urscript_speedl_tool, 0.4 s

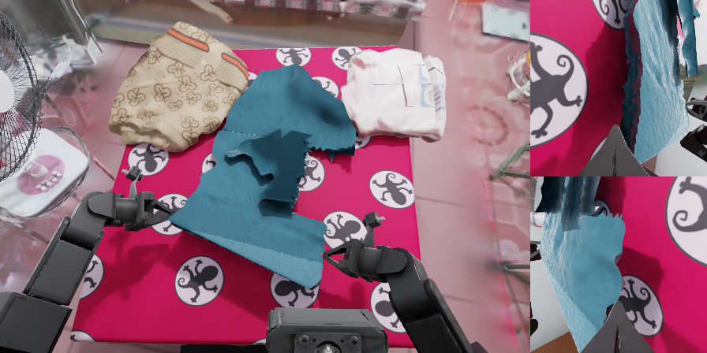R 134 765 195, -71 64 29, 64 76 -12, 0. L -231 767 296, 76 62 17, 64 -77 -3, 0. Camera 849, -1 89 46, 100 1 0

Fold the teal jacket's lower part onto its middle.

speedl(in_tool([0.009, 0.017, 0.014, 0.00, 0.01, 0.01]), a=5) # right
rq_move(255) # right
speedl(in_tool([0.007, -0.013, 0.016, -0.01, 0.02, 0.00]), a=5) # left
rq_move(255) # left
